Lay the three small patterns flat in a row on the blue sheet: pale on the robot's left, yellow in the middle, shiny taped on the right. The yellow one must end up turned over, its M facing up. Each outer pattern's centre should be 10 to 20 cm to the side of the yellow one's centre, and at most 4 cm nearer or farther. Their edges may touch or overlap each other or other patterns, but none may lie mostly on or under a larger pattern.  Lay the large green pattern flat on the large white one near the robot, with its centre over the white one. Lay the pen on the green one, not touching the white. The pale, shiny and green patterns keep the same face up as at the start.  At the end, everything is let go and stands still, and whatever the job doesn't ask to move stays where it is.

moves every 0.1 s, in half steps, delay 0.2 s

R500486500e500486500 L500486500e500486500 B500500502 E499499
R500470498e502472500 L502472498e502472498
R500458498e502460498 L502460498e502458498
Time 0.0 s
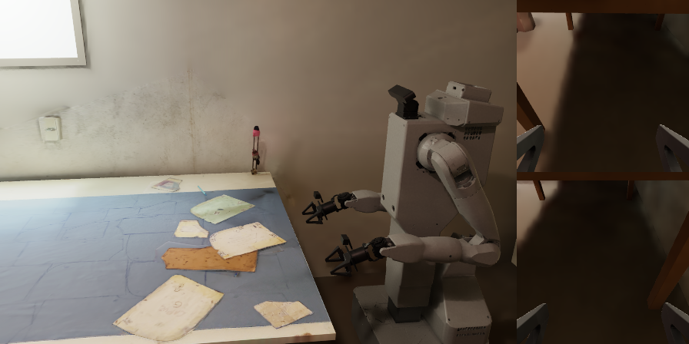C520 R556751757408537489488501599089e714739768 L568748640407536493493501600090e726738658 E500533

R500454500e500454498 L502456500e502454500
R502452498e502454500 L502454500e502454500
R502452498e502454500 L500454500e500454500
R500454500e500454500 L500454500e500454500
R500452500e500454500 L500454498e500454500
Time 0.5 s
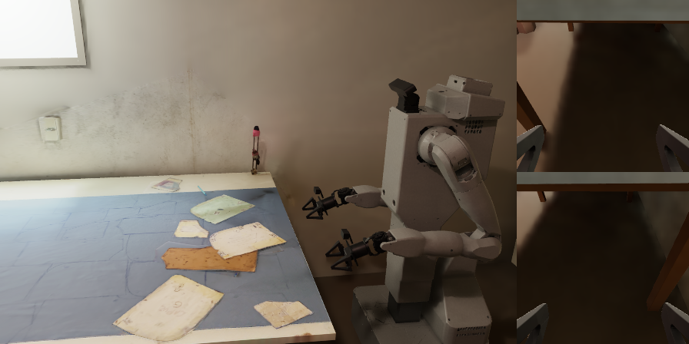C520 R556744757408537488488501599089e714731768 L568741640407537493493501600090e726731658 E500533

R500452498e500454500 L502454498e502454500
R500452498e500454498 L502456500e502454500
R500454500e502454498 L502456500e502454500
R500454500e502454500 L500454500e500454500
R500452500e502454500 L500454500e500454500
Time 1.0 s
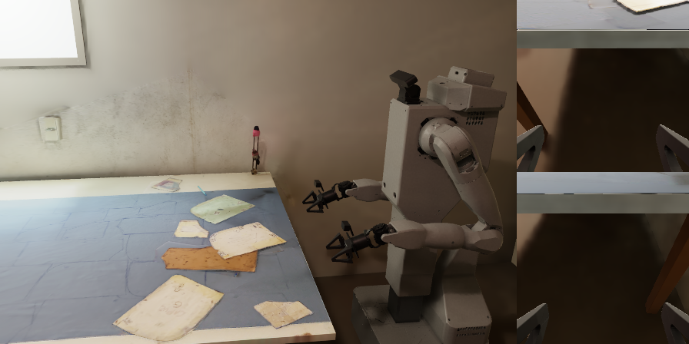C520 R556735757408537488488501599089e714723768 L568732640407537493493501600090e726722658 E500533

R502452500e502452500 L500454500e500454498
R502452498e502454500 L502454498e502454498
R500454498e502454500 L502454498e502454500
R500452500e500454498 L502456500e502454500
R500452500e500454498 L500454500e500454500
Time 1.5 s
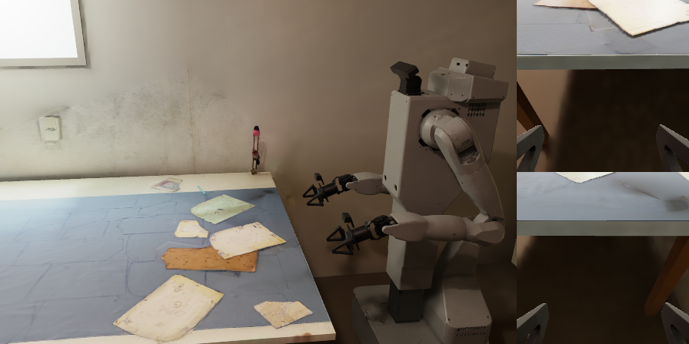C520 R556727757408537488488501599089e714715768 L568724640407537493493501600090e726714658 E500533

R502454500e502452500 L500454500e500454500
R500452498e502454500 L500454500e500454500
R500452500e500454500 L502454500e502454500
R500452500e500454498 L502456498e502454500
R502454500e502454498 L500454498e500454500
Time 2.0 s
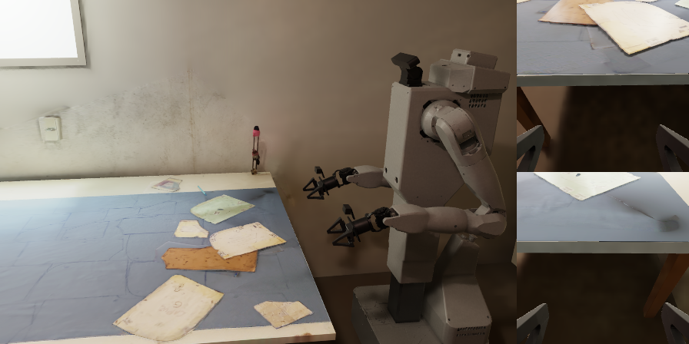C520 R556718757408537488488501599089e714705768 L568714640407537493493501600090e726705658 E500533

R500454498e502452500 L500454500e500454500
R500462498e500464500 L500464500e500464500
R500476500e500478500 L500478500e500478500
R502490500e502488498 L500490500e500488500
R502496500e502492500 Le502492500
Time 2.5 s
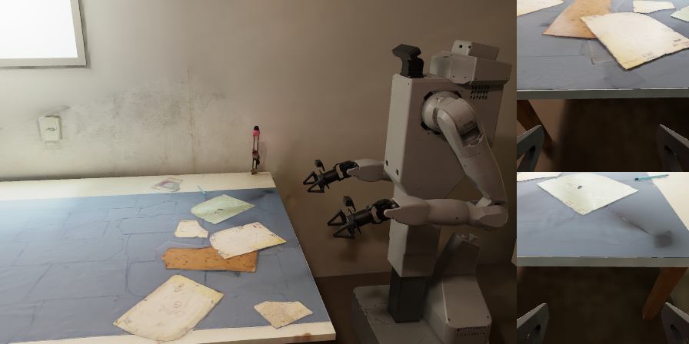C520 R556710757408537488488501599089e714697768 L568707640407537493493501600090e726697658 E500533

Re502492500 Le502492500
R500496498e500494500 Le502492500
R500496498
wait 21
B505500501
B510500501
B515500500
B518500500
B519500500
B519500500
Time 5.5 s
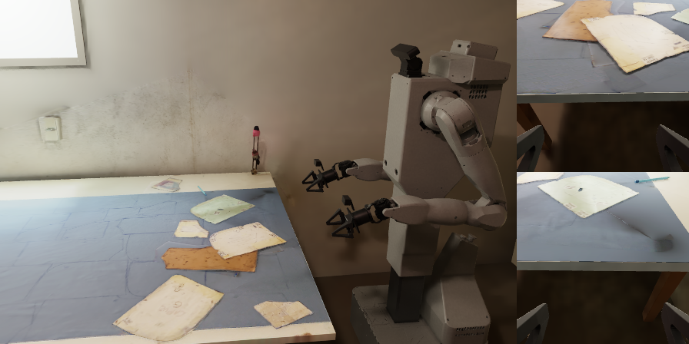C520 R554709757408537488488501599089e712697768 L566706639407536493493501600090e724697658 E500533

B519500500
B519500500
B519500500
B520500500
B520500500
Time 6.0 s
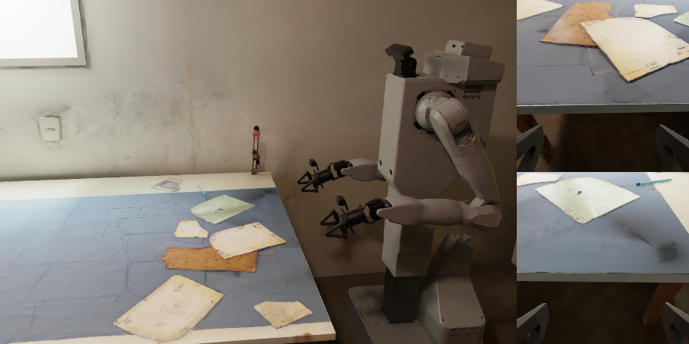C520 R548709756408537488488501599089e707697768 L560706639407536493493501600090e718697658 E500533

B520500500
B520500500
B519500500
B519500500
B519500500
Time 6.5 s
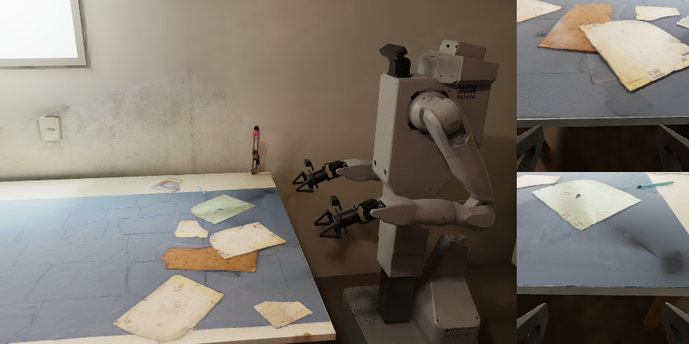C520 R542709755408537488488501599089e701697767 L554706638407536493493501600090e712697657 E500533

B519500500
B520500500
B520500500
B520500500
B519500500
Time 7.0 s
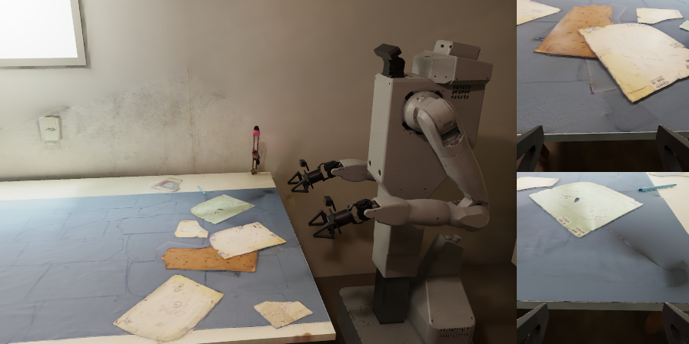C520 R536709755408537488488501599089e695697766 L549706638407536493493501600090e706697656 E500533

B519500500
B519500500
B519500500
B520500500
B520500500
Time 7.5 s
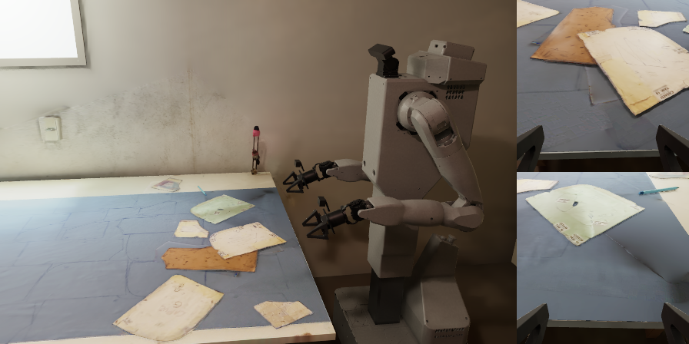C520 R530709754408537488488501599089e689697766 L543706637407536493493501600090e700697656 E500533

B520500500
B519500500
B519500500
B519500500
B519500500
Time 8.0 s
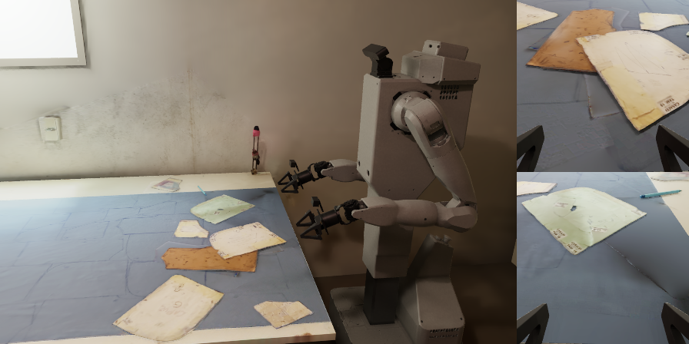C520 R525709754408537488488501599089e683697765 L537706636407536493493501600090e695697655 E500533

B520500500
B520500500
B520500500
B519500500
B519500500
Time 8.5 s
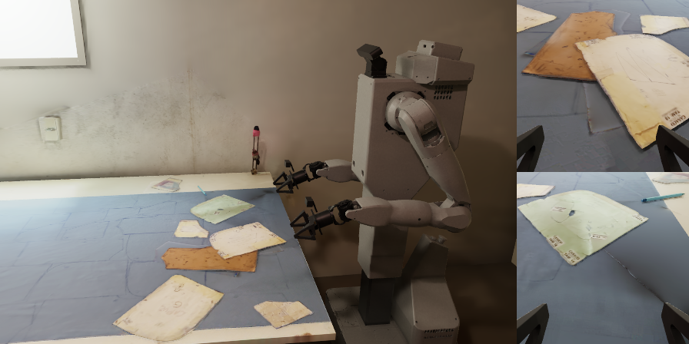C520 R519709753408537488488501599089e677697765 L531706636407536493493501600090e689697655 E500533

B519500500
B519500500
B520500500
B520500500
B520500500
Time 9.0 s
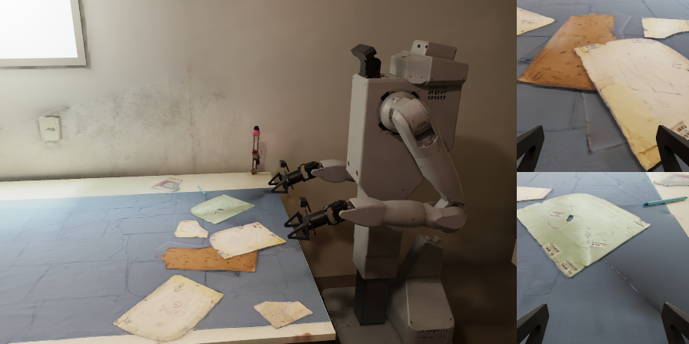C520 R513709752408537488488501599089e671697764 L525706635407536493493501600090e683697654 E500533

B520500500
B519500500
B519500500
B519500500
B519500500
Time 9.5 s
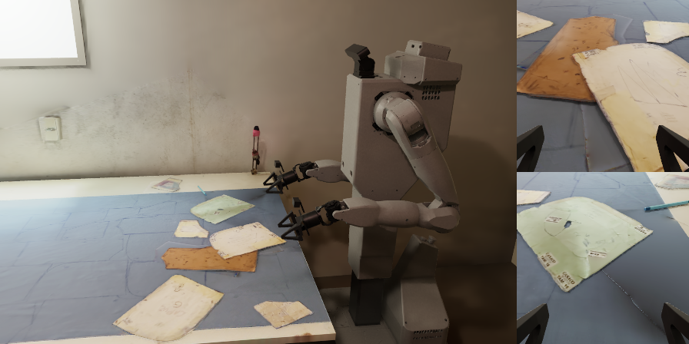C520 R507709752408537488488501599089e665697763 L519706635407536493493501600090e677697653 E500533

B519500500
B520500500
B520500500
B520500500
B520500500
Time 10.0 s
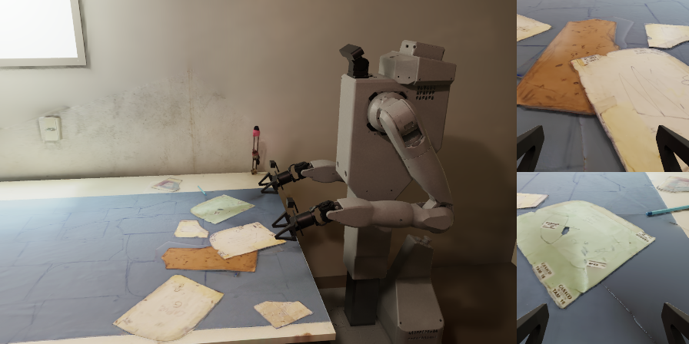C520 R501709751408537488488501599089e659697763 L513706634407536493493501600090e671697653 E500533

B519500500
B519500500
B514500500
B509500500
B505500500
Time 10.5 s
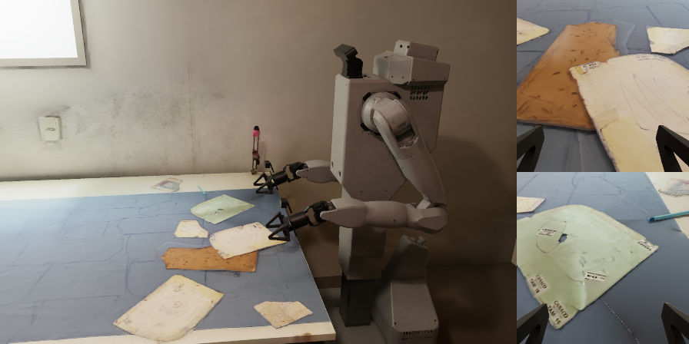C520 R495709750408537488488501599089e653697762 L507706633407536493493501600090e665697652 E500533

hold
hold
hold
E499633
E499633
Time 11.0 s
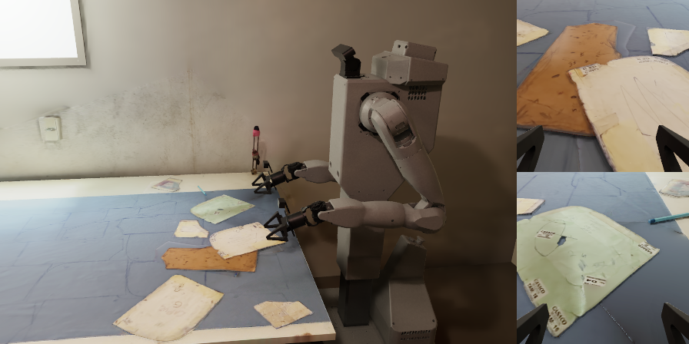C520 R493709750408537488488501599089e652697762 L505706633407536493493501600090e663697652 E500533

E499589
E499521
hold
hold
R481496492500496498494
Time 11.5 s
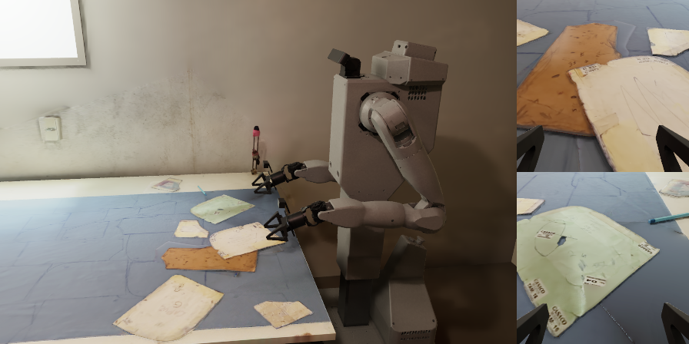C520 R493709750408537488488501599089e652697762 L505706633407536493493501600090e663697652 E500560

R463494484502494496494
R421486468503486494470
R392484457505480490473
R365484448505476486460e327538536
R347482440507474487475e301530538
R336494435508472483466e287518536
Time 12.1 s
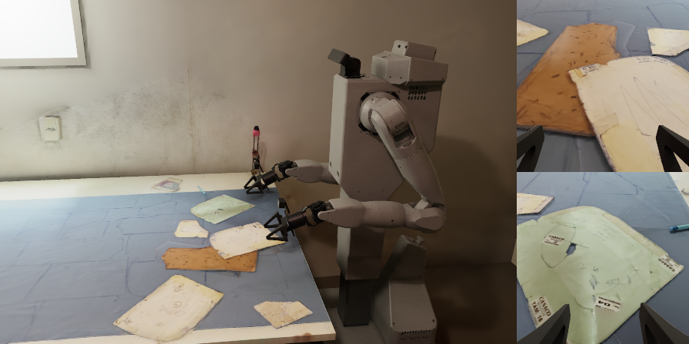C520 R482709744412543481480501598049e637702764 L505706633407536493493501600090e663697652 E500560

R324502430508470481480e271506535
R324518432508470481491e276494531
R324532434508470481500e280484527
R345534446508474485500e309478522
R368534458507478487500e337476517
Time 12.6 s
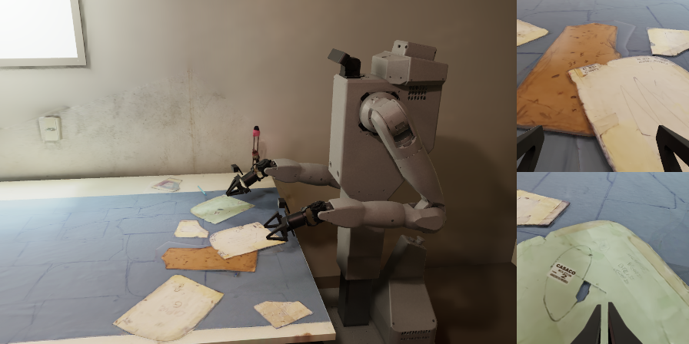C520 R460711733419551470466501594006e609706769 L505706633407536493493501600090e663697652 E500560

R402520476505486490500e382478514
R437506491503492494500e425484508
R470492503
R498494504
R504506500
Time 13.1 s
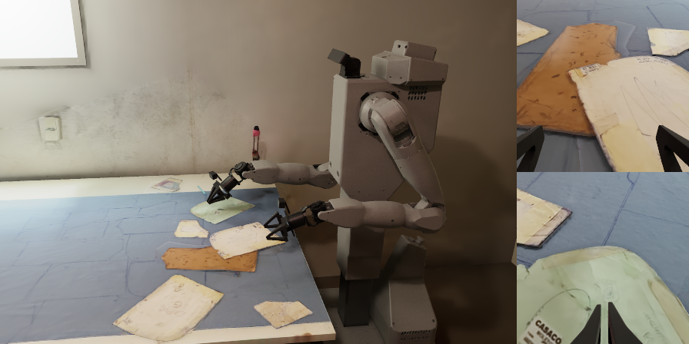C520 R441716726427557463455501590006e585703771 L505706633407536493493501600090e663697652 E500560

R504504500
hold
hold
hold
R504500502
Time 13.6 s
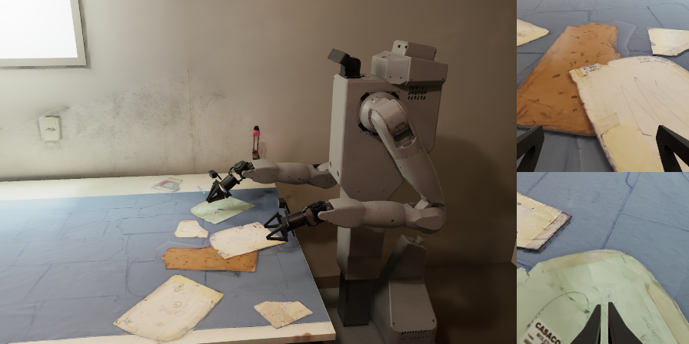C520 R441715726427557463455501589006e585703771 L505706633407536493493501600090e663697652 E500560

R510504505
R514506505
R515508506
R514504505
R506504503
R502508502
R498506502
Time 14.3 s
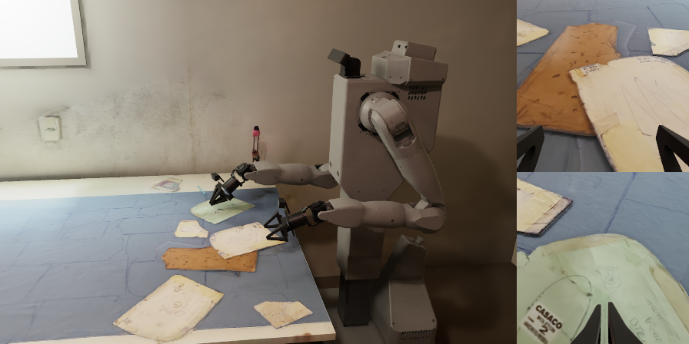C520 R444719727427558463455501589006e588704772 L505706633407536493493501600090e663697652 E500560

R498506500
R500512500
R500508500
R500510500
R500510500
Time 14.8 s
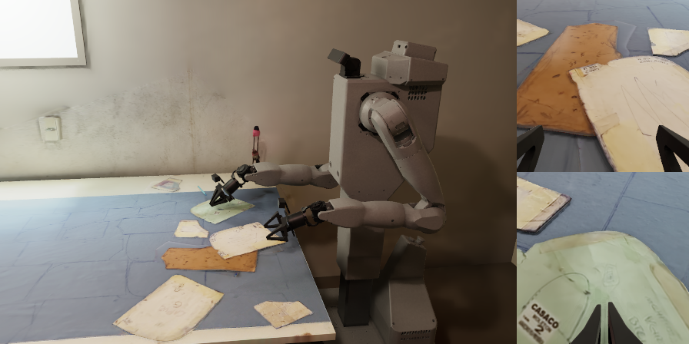C520 R444721727427557463455501589006e589704772 L505706633407536493493501600090e663697652 E500560

R500510500
R500510498
R500512498
R500514500
R502518500e501496508
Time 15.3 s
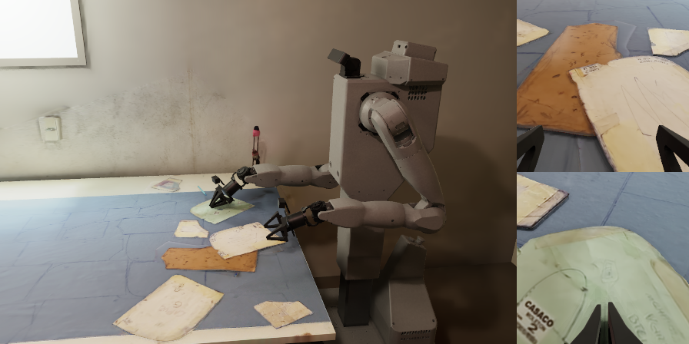C520 R444723728426556462455501589006e589704772 L505706633407536493493501600090e663697652 E500560

R500500500500500500500
R500500500
hold
hold
hold
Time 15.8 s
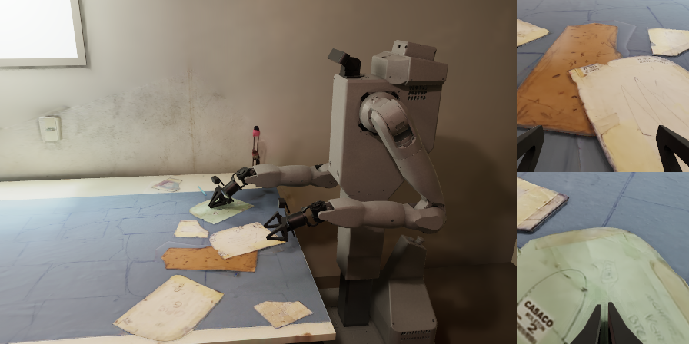C520 R443722727425555462455500589006e589704773 L505706633407536493493501600090e663697652 E500560

R502508502 L502496482500498498500
R504514502 L502496464500496498500
R508526503 L504492426502490496483
R512538505 L505488400503486494483
R519540506 L504484382503484492479
R529542509501502492500 L502484382503486492488
R541542512503504490500 L503486380503486494480
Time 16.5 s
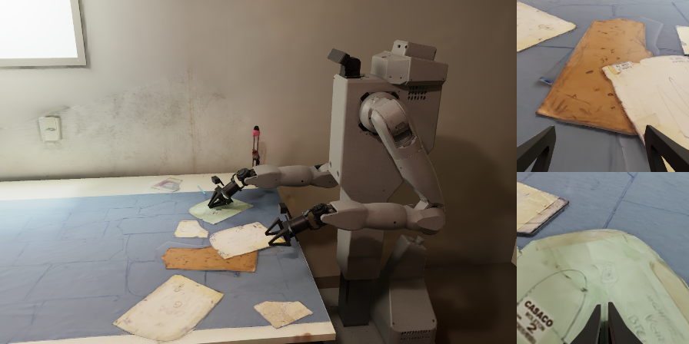C520 R442722727424552461455500589006e589704773 L507705617410541486485500599068e661698649 E500560

R551542513505504488500 L503492380503484492487
R559540514505504486500 L503496380503484492479
R565540517503502486500 L501494379503486492487e465504446
R570540522503502488500 L503494378503486492480e466502438
R576540522503502488500 L503494376503486492487
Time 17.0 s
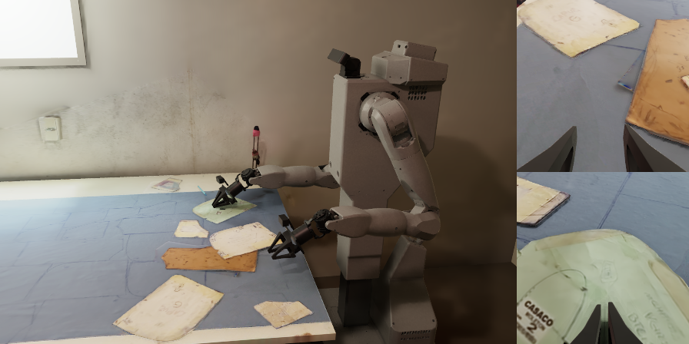C520 R447722729423551463457500590006e594704774 L509704588415547476472499596037e654700642 E500560

R578538524503504488500 L503504382501484494486
R578538522503504488500 L499514391503486494494
R576538522503502488500 L502530402503488494500e475492447
R576536522503502488500e566490525 L502540408503488494500e481490448
R576536524503502488500 L504542410501488494500
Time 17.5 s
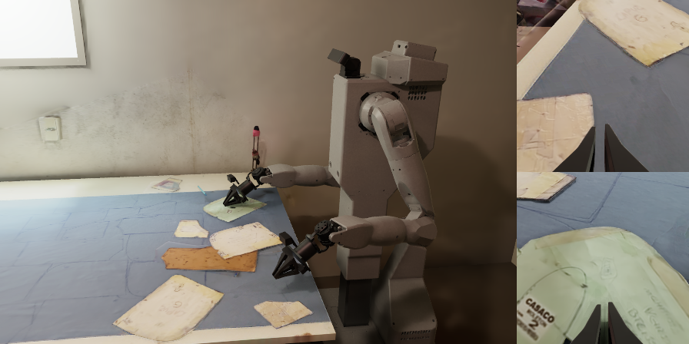C520 R461722733422552464458500591006e608705777 L511706555423553465458499591008e645701629 E500560

R578536526503502488500 L503544416503490494500
R576534526503504490500 L501528438502492496500
R576534524503504490500 L498516458
R576534522503502488500 L496502481e500490478
R576532522503502488500 L497496492e506490481
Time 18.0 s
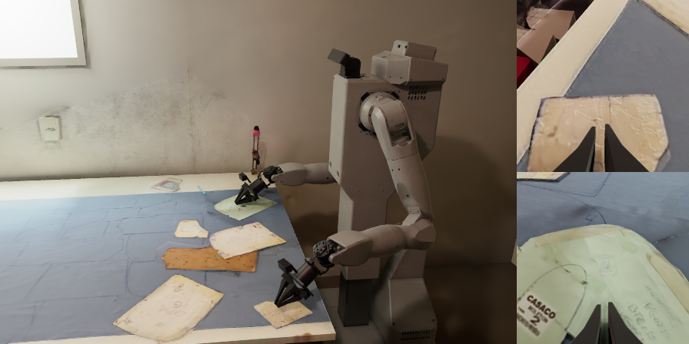C520 R474722738422552466460501592006e622703781 L512718537429558460451499587008e640700620 E500560

R576532522503502490500 L500496496
R576532522503502490500
R572530522503502490500
R570530522503504488500
R556530518503504488500 Le512490485
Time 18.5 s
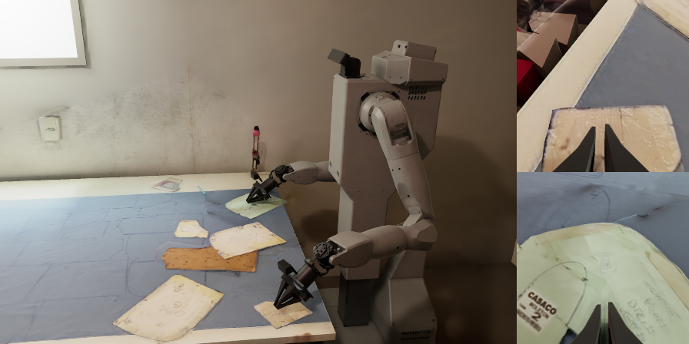C520 R486722742421552467461500592006e635700784 L512717534429557460450499587008e640699616 E500560

R547530513503502490500 Le514488481
R531530509503500490500
R523530507503500490500 L500494496
R517530506503502490500 L500494498
R517530506503502490500 L500496500
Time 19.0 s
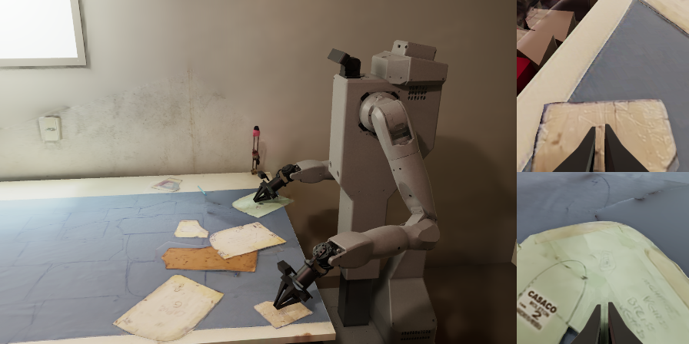C520 R494722745421553468462500593006e643696785 L512718535429558461451499587008e642698615 E500560

R517530506503502490500
R517530506503500490500
R517530506503500490500e505492509 L498496500
R517528506503502490500
R517530506503502490500
R518530504503502490500
